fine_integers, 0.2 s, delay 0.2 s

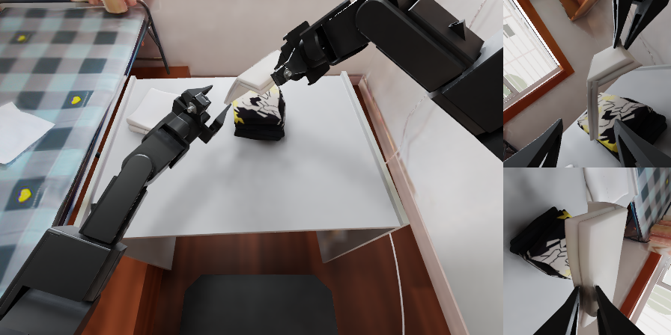R 664 -39 246, 44 50 -75, 49 56 66, 17. L 610 104 211, 82 -57 0, -49 -72 -49, 54. Base. Camera 219 27 572, 50 0 -86, 0 -100 0
66367,-3908,24595,9559,25514,9717,1660,61046,10379,21084,18423,-11516,21766,5402,0,0,0

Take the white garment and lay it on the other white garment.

66358,-3874,24589,9571,25499,9737,0,62302,8977,20785,16781,-11105,22090,5470,0,0,8
